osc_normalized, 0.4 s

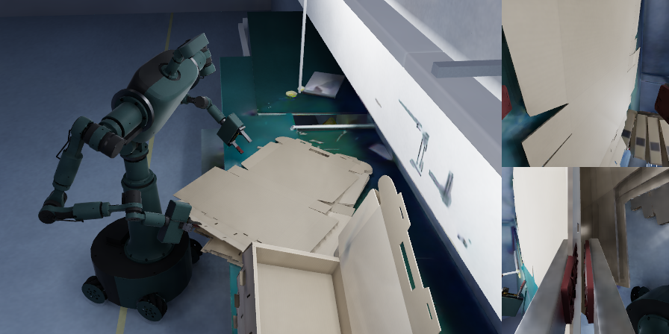R 255 -257 72, 51 67 -54, -18 -53 -83, 4. L 238 307 96, 80 -28 -53, 50 -18 85, 86. Camera 910 -1477 1277, -28 78 -56, 94 34 0

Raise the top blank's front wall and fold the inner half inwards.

[0.002, -0.001, 0.002, 0.003, 0.006, -0.006, 1.00, -0.001, 0.011, -0.035, 0.009, -0.001, 0.004, -1.00]
